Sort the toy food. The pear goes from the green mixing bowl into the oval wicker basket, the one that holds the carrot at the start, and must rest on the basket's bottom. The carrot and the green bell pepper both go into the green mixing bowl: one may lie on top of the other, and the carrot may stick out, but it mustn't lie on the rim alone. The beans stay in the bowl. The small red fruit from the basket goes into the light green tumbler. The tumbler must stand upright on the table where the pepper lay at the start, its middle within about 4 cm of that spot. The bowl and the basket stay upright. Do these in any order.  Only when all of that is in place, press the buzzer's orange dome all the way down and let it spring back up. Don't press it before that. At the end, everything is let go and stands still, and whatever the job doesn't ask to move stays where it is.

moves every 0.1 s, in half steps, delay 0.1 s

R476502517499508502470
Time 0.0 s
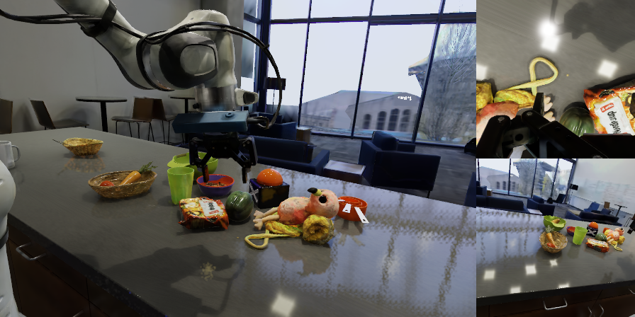C515 R497554397512599511403510522088e408448314

R451504535497516500470
R428508550496524502472
R435508542496520502482
R432510543495522503492
R432508540496524505500
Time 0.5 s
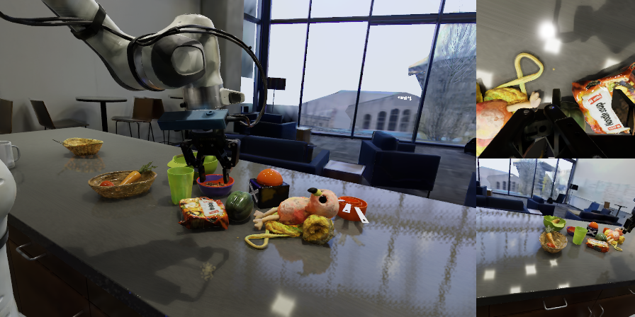C515 R488555405513599508406510531057e407448316

R424508546496528505500
R436508538496522505500
R432508540496524505500
R429508543495526506500
R421508549495530506500
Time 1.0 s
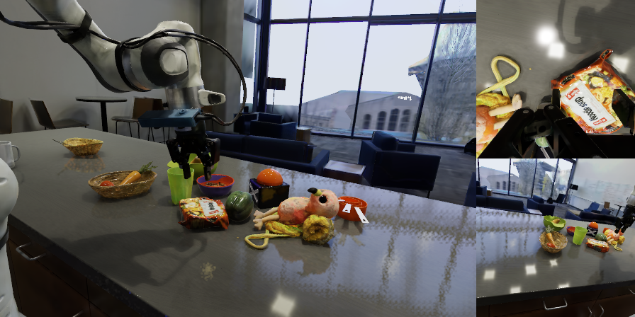C515 R476557413513599505411510544058e406448319

R435504542496524505500
R435504545496524505500
R432504548495526506500
R425504555495528506500
R439502546495522506500
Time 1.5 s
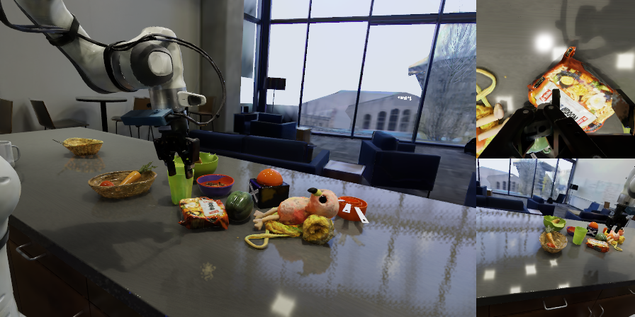C515 R463558421513599501418510557058e405447322

R437504549495524506500
R434504549495526506500
R423506556492530506500
R437504546493524505500
R432506548493524505500
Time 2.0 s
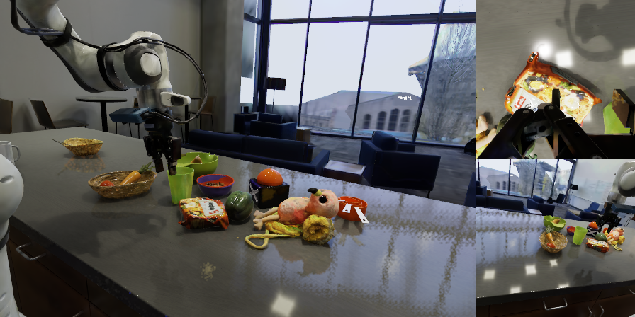C515 R451559430512599498427510567058e406447328

R431506550494526508500
R422508555494530508500
R437504546495524506500
R434506549493524505500
R431508550492526506500
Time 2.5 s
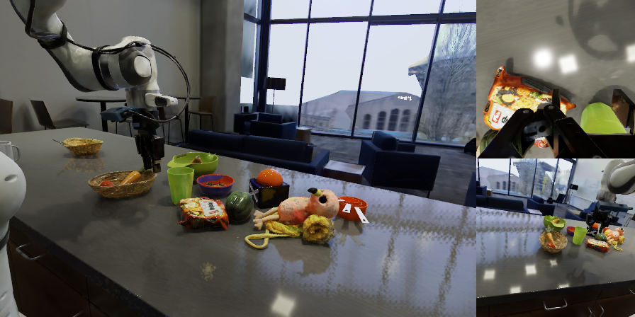C515 R440561438510599495436510576058e408447336

R421508557492530506500
R434508547492524506500
R432508548492524506500
R430510548492526506500
R422510555492530506500
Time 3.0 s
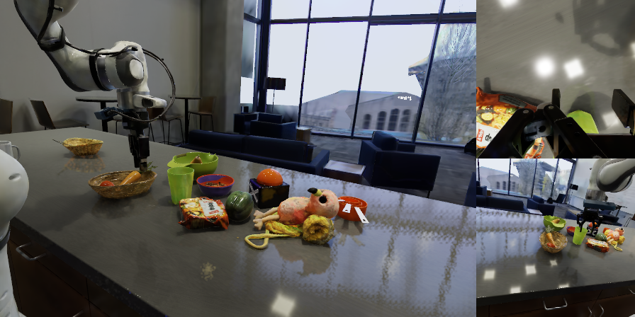C515 R428563447507599492448511585058e410449344

R435508545493524505500
R431508547492524506500
R428508550492526506500
R421508557492530506500
R434506547492524506500
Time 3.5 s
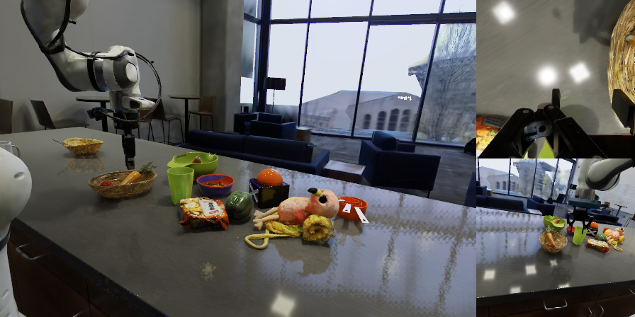C515 R416565456504599489461512591058e412451353

R431508547492524506500
R428510550492526506500
R423510553492528506500
R433508544492524506500
R439508540492522506500
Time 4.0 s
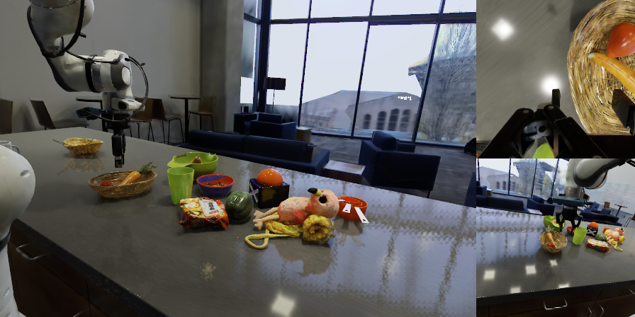C515 R404567465501599487473512596058e412455362

R447506534492520504500
R452502531492518504500
R456500526493516505500
R462500521495514503500
R469500516495512503500
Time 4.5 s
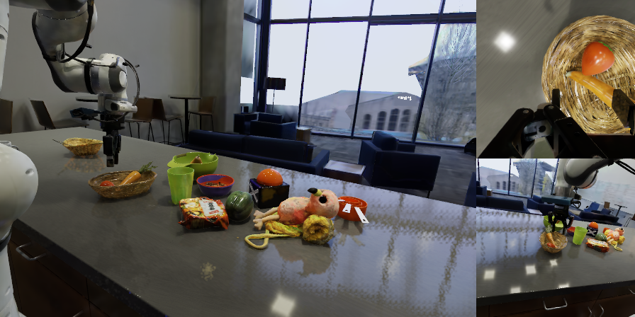C515 R397568470499599486482514597058e412458369

R471498513495510503500
R473498511495510503500
R474498510495508503500
R474498510495508503500
R478498505493508502500
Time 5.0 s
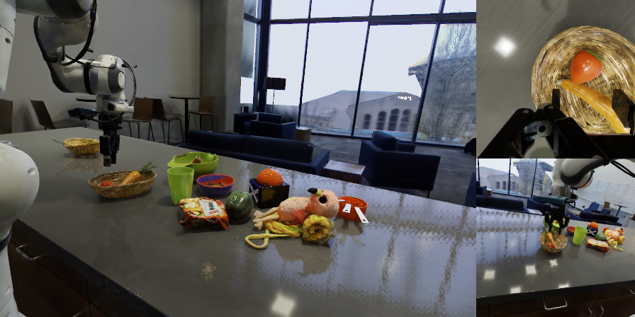C515 R394569473498599486486514598058e412460372

R483496502493506502500
R487496500495504503500
R491496498495504503500
R493496497495504503500
R491496495495504503500
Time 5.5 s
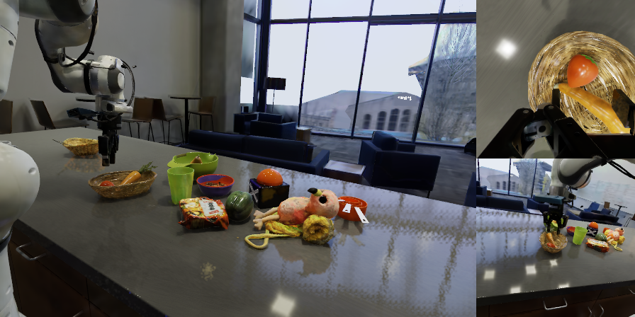C515 R393569474497599485487515598058e412461373

R491496498
R493496499
R496498499
hold
hold
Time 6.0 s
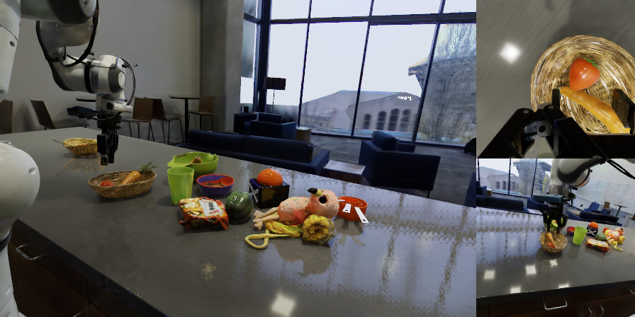C515 R392568473496598483488517598058e412461374

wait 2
R499530502
R496558502501502498500
R495576503
R498576506
R503570503
R508558499505500497500
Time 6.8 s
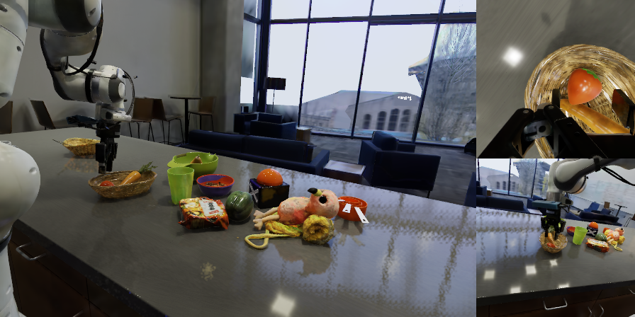C515 R389578473494598481490519598058e413464378

R513546497507500495500
R514538496507500495500
R514530496505500494500
R513528497506498492500
R513526497508498494500
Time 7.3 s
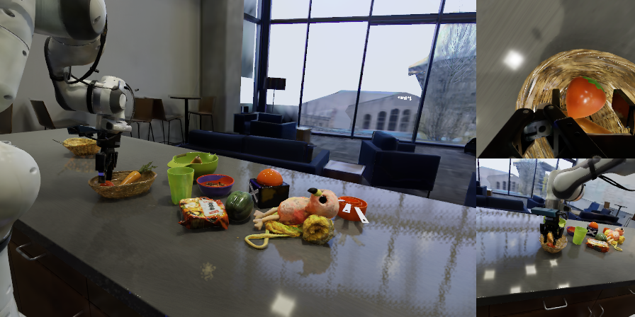C515 R389585472493598480491519598058e413466380

R514526499508498494500
R515528497506498492500
R517522498506498492500
R516518500506496492500
R516512500508496494500
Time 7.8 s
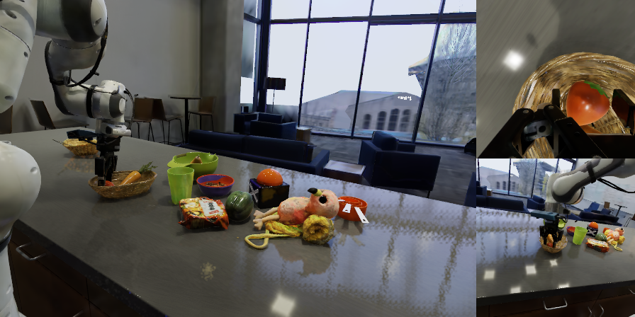C515 R388588472493598480491519598058e413467381

R516510500508496494500
R516508500508496494500
R516506500505496494460
R515504497505498494460
R511500496504498495460
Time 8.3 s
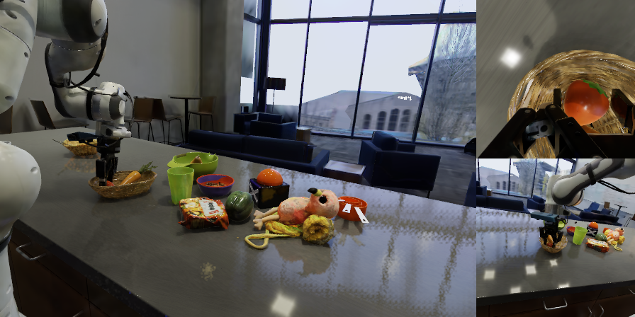C515 R389589473495598482490517598046e413467381

R505496497503500497460
R504496495501500498460
R504496495500500500460
R503496497500500500460
hold
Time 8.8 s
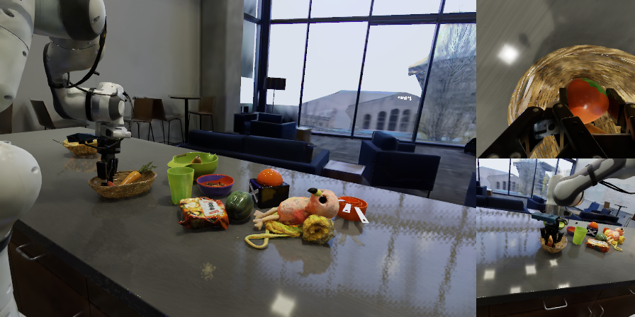C515 R390589472496599483490516598044e413466380

hold
hold
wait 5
R503472500
R508444499
R515408497502488501490
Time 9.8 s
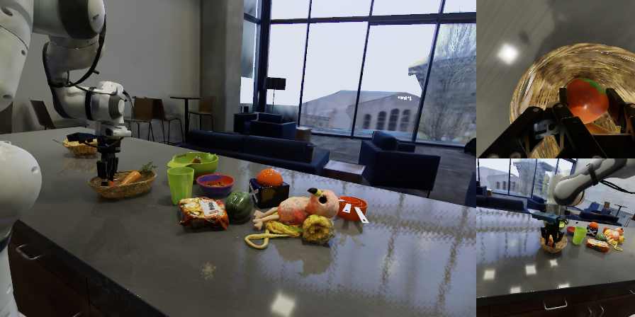C515 R391587472496599484490515598044e412464378

R522382492500476503490
R533370491502464504490
R539372490502454507490
R550384486502450507490
R558396485501448508490
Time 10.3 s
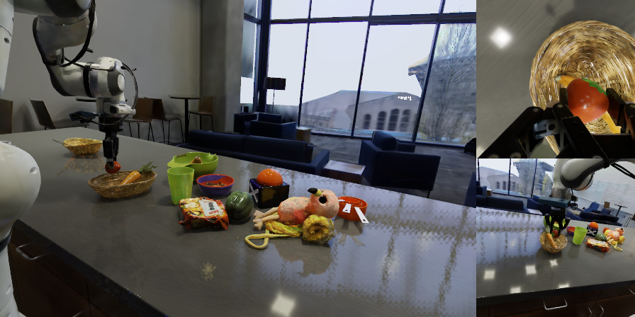C515 R398566472501599488470512595044e412458369

R567418485501448508490
R572434484500450510490
R559454484500460510490
R562470481500462510490
R568478480501460508490
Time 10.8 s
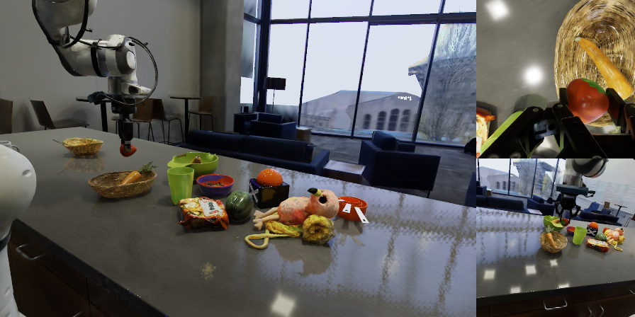C515 R412554471503600491445509583044e413454362

R560486480501464508490
R568490480501462508490
R575494481504460508490
R565498486504464508490
R570500487505464509490
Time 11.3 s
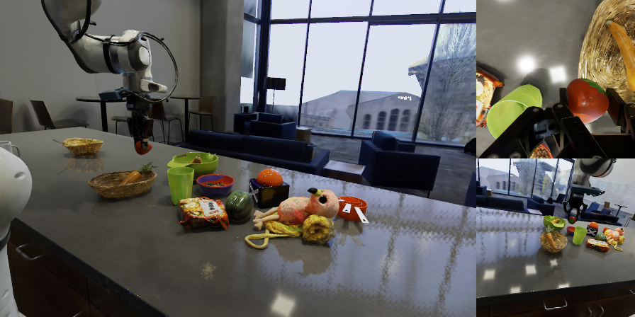C515 R427552468503600492427507568044e415453358

R574502488506460508490
R564502491506464508490
R570502490506464508490
R566502492506464508490
R563502492506466508490
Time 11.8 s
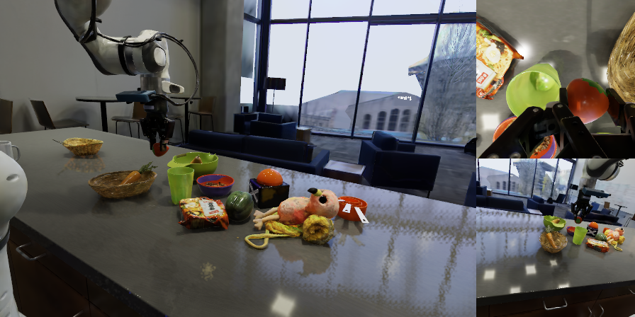C515 R441552465503600495414505550044e417452356

R542502496506474508490
R535502498505478507490
R527500499505480507490
R526500500505482507490
R526500500505484507490
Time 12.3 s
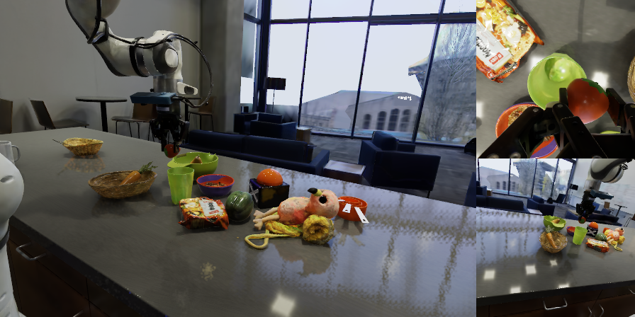C515 R449552464502600497407503538044e418452355

R523500500506486505490
R519500502506486505490
R517500501503488505490
R514500501503488505490
R516500503503488505490
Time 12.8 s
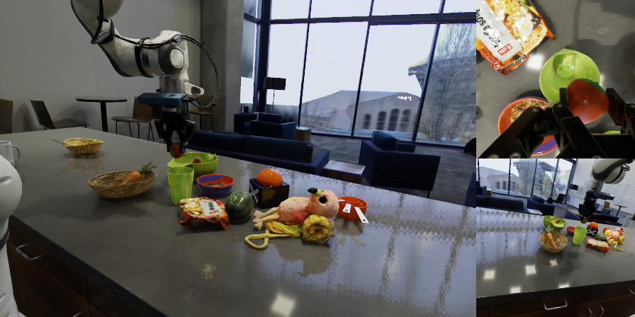C515 R454552463502600498405502531044e419452355

R510500503503492505490
R506500505503494505490
R501500506503496505490
R499500507503498505490
R498500509503498505490
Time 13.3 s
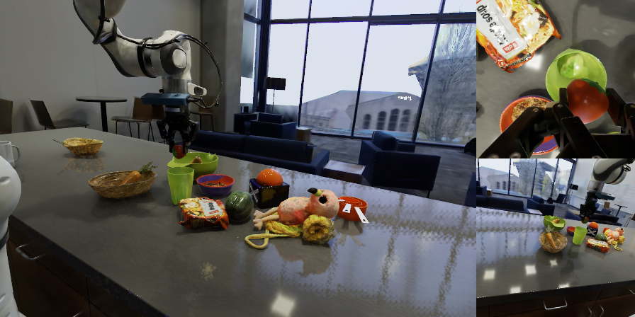C515 R455552463502600498404502529044e419452355

R499500507503498505490
R499500507
R499500504
R499502504
hold
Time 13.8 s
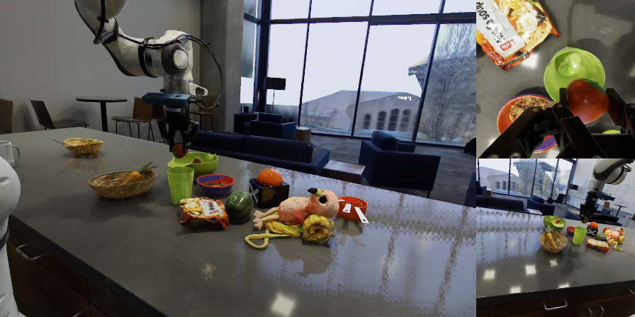C515 R455552463499600500404500528044e420452355

hold
hold
R503532503
R507560503
R512586502
R510576500
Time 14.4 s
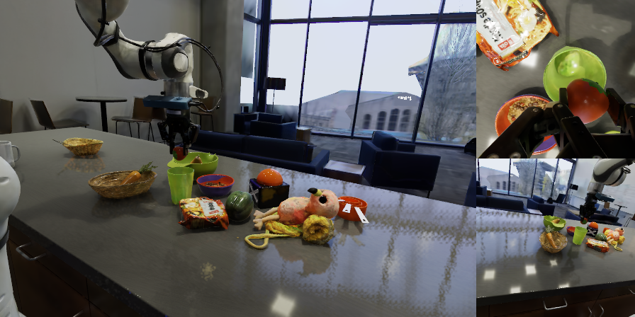C515 R456557464499600500404499528044e420453356

R510574500
R507562501
R506556499
R507550498
R507542498
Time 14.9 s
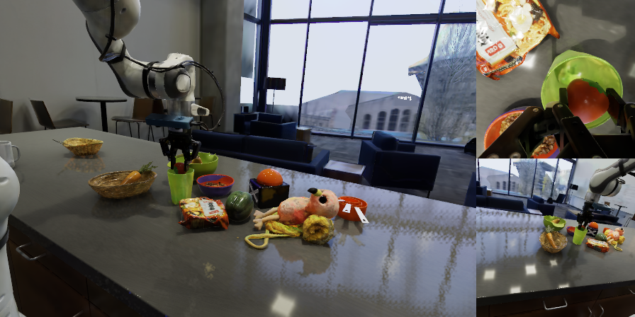C515 R456569464498600500404498528044e423455360

R507536498
R510530498
R510526498
R510526498
R510526498
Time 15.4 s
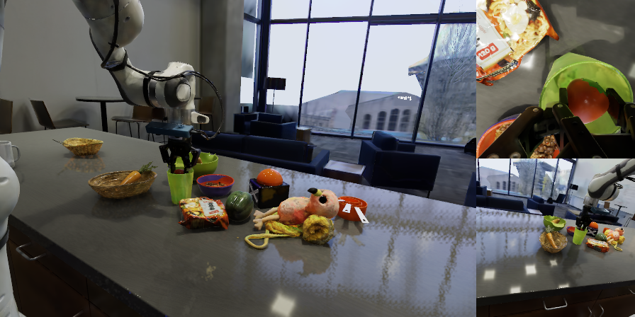C515 R456574464497600501404497528044e424456362

R510526498
R511520496
R511514496
R511510496
R511508496499498494490
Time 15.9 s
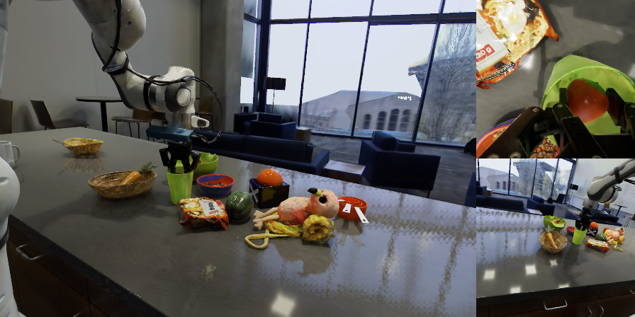C515 R456576464497600501404497528044e425457363

R511506496499498494490
R508506496
R504504498
hold
hold
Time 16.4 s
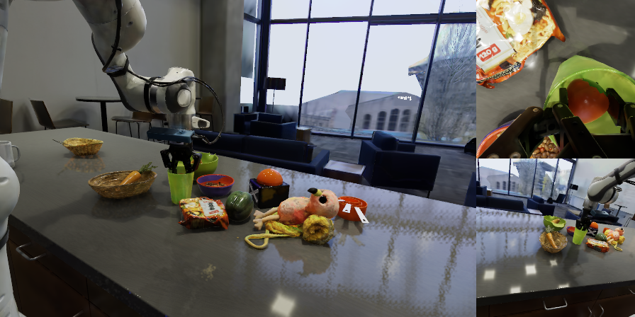C515 R457577463499600501404499527044e425457363

R499500502498502499514
hold
hold
R500500500499502502496
hold
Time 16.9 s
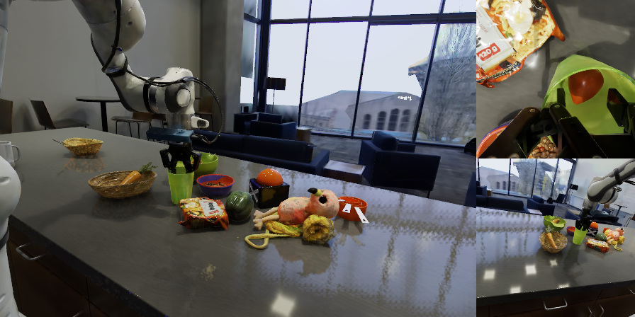C515 R457577464500600500404500527049e425457363

hold
hold
hold
hold
hold
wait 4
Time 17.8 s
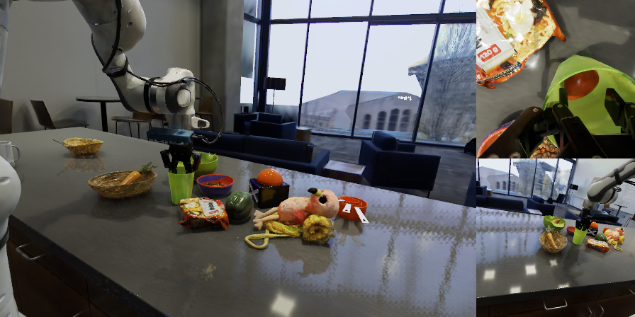C515 R457577463500600500404500528044e425457363

hold
hold
R497500500500500500494
R497500500500500500494
R497500500500500500495
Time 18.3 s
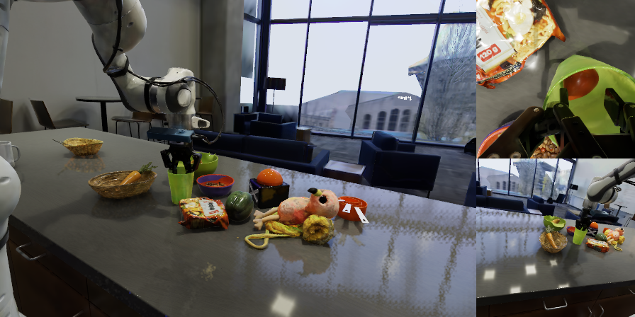C515 R457577464499600500404499528038e425457364

hold
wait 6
R500476500
R500450500
R500412500
R501382498501498498500
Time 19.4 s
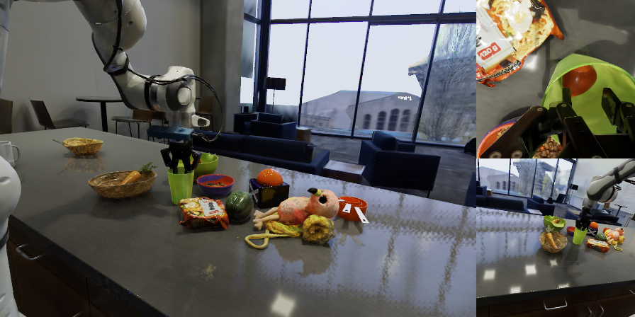C515 R457574464499600499404499528038e424456363

R500370528505484497540
R500372557508472496540
R500414580508468496540
R502458592505468497534
R506494600504470498525
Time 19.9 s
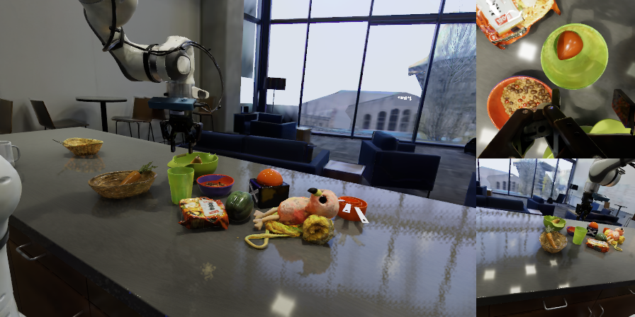C515 R456552474501600504402500518067e423456362

R512514584501476498516
R517520586501474496507
R521518592502474494500
R519512600503470493500
R517508584502476491500
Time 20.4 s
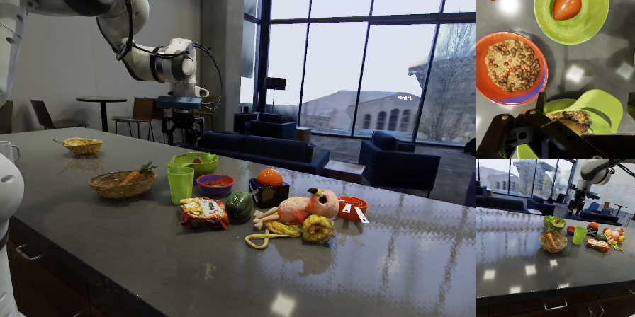C515 R455554489499600507400499504083e426462372

R517508586502476491500
R521508592502474491500
R521506597503472493500
R522506585503476493500
R521508579503478493500
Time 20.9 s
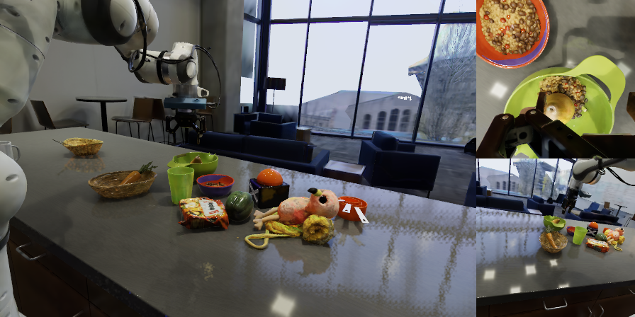C515 R455555504500600509400500491083e429471382

R520508570502480491500
R521506563502482491500
R519504556502484491500
R519504549501486493500
R518504541501486493500
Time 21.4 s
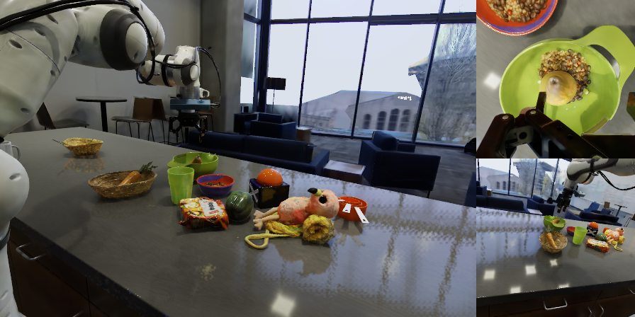C515 R456556513500599510401501483083e430479390

R518504535501488493500
R519504531501488493500
R517502529501490493500
R519502528502490491500
R517502524502490491500
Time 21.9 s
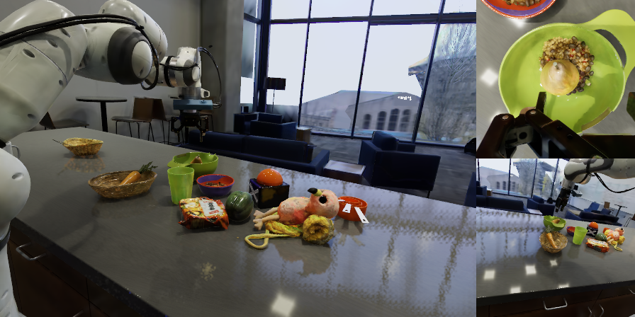C515 R456556518499599511402502480083e431485394

R517502517501492493500
R517502511501494493500
R518502507501494493500
R516502505501494493500
R516502503501494493500
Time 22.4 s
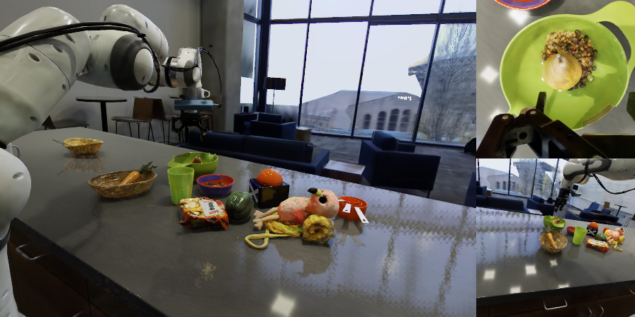C515 R456557520500599512402502478083e431488395

R513502503499496494500
R507502503
R503500503
hold
hold
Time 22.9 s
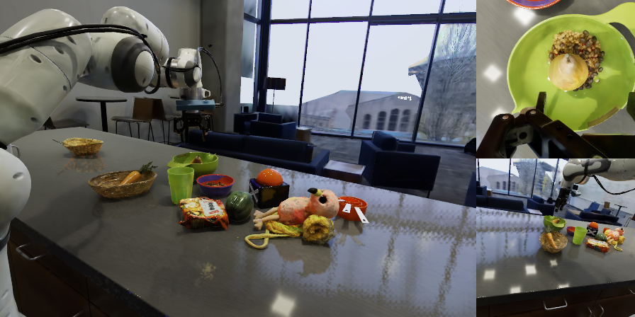C515 R458557520502599512403505476083e431488396

hold
hold
hold
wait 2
R504528511501498498500
R510554523501494498500
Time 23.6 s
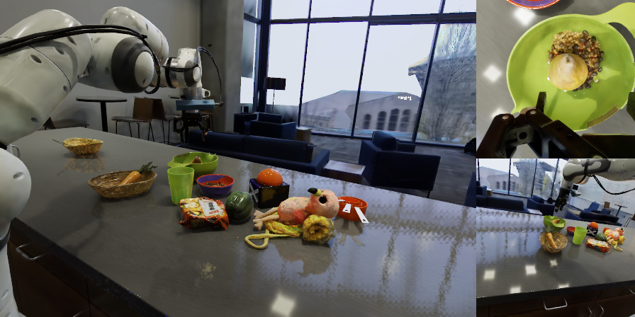C515 R458557520502599511403505476083e431490396

R513580534504492498500
R514570537504494498500
R512576536507496498500
R512574533507496498500
R510570529507496498500
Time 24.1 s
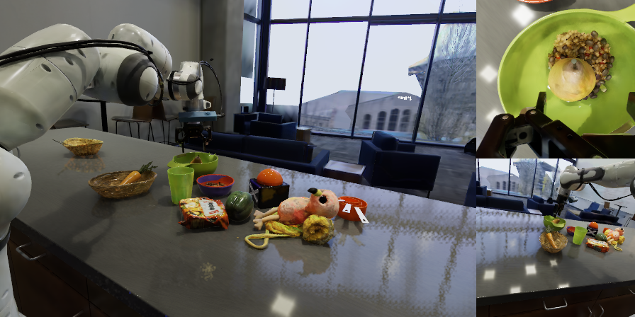C515 R459570523501599510404504473083e432496399

R508558525505496497500
R510550523505498497500
R509540520505500497500
R509534520505500497500
R509528518505500497500
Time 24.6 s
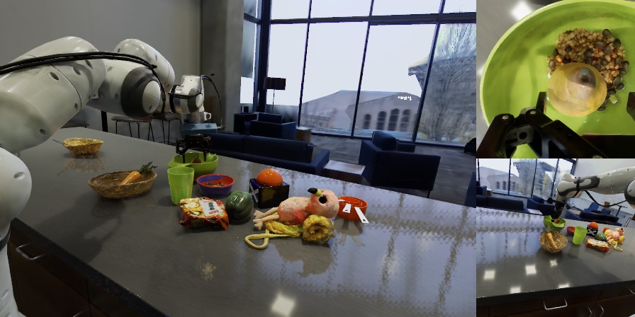C515 R459581525501599510404504472083e432502401

R510524516505500497500
R510520516505500497500
R510520516507500495500
R510520516507500495500
R510522513505500497500
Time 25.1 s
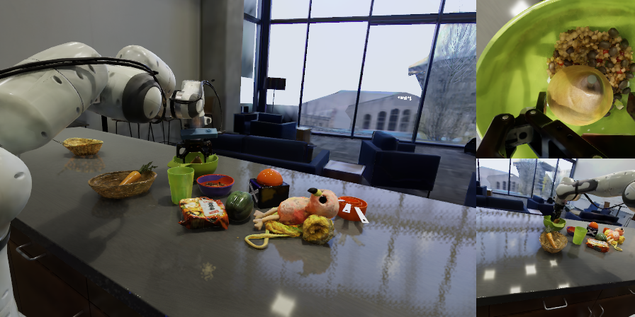C515 R459584526501599511404504472083e432504402

R510516510
R510510510
R511504512504500495500
R511500512505500497500
R510500510504500495460
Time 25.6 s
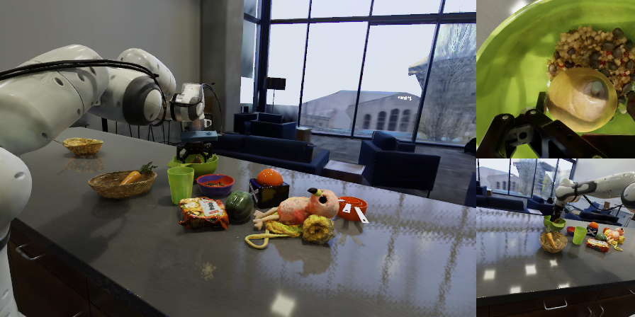C515 R459586526501599511404504472083e432505403

R508502509504500495460
R506502508503500497460
R502502507504500498460
R502504504503500500460
R502504501502500501460
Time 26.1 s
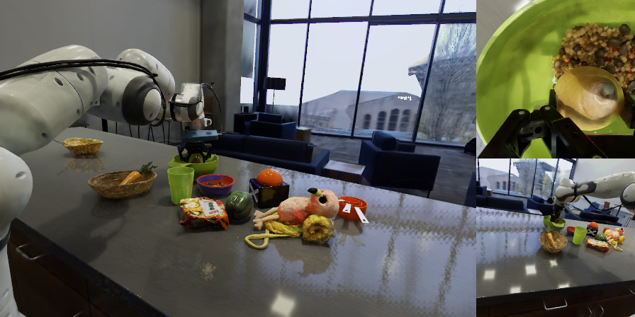C515 R460586528503599513404507472063e432506403

R500506497499500502460
R498506496
R498504496
R498504496
R498504496
R498504496
R498504496
R498504496
R498504496
R498504496
R498504496
R498504496
R498502496
R498474493
R496444489
R495402483
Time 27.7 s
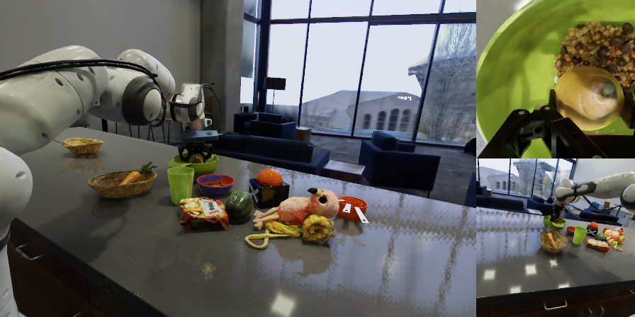C515 R461586528503599513404507472063e432504402

R494360479500504500490
R489338473500520500490
R484336466502534501490
R467356452502548501490
R453378441500554500490
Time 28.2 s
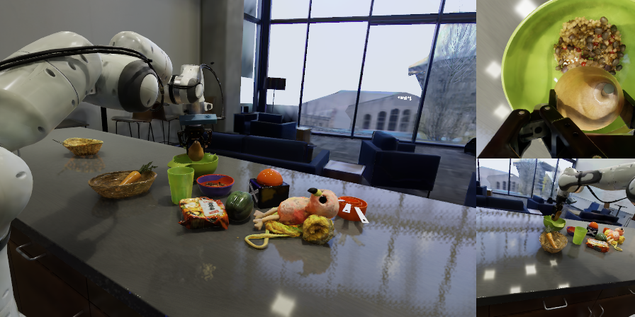C515 R459565526503599515402506483063e430496399

R436410427497556500490
R423428417497554500490
R438448427498542499490
R437462425501542498490
R434472426503546500490
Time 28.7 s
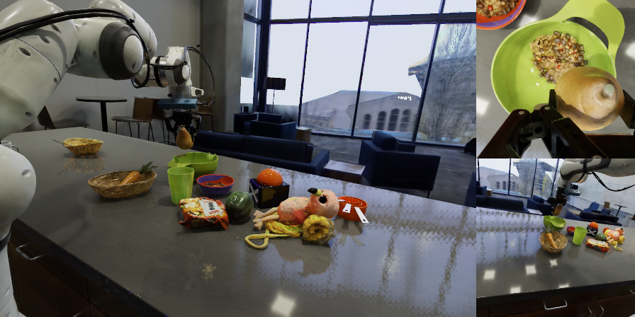C515 R448555518506599512401504511063e425481392

R444478436503538500490
R435476431504540498490
R429476429504544498490
R440474438504538498490
R432474435505540497490
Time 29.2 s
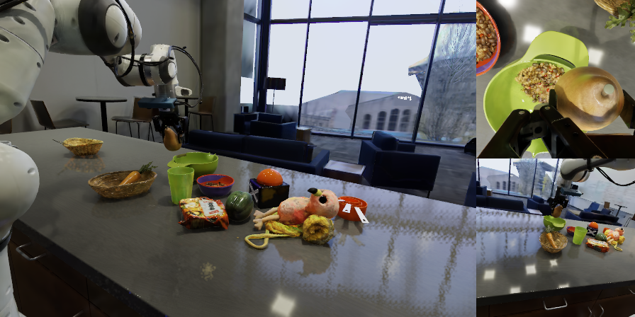C515 R437556509507599509406504535063e420472386

R429472432507542498490
R441474442507536498490
R435474437505538497490
R432474435507542495490
R443476443507536495490
